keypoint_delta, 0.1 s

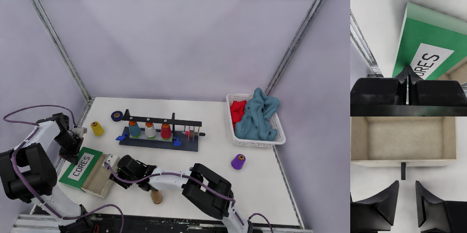R -249 803 289, -77 59 24, 30 1 95, 34. L -466 773 357, 0 100 0, 100 0 -2, 0. Camera 849, 0 77 63, 100 0 0

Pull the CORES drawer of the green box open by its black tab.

R536473502504502514501495505 L502493497501501496501501496
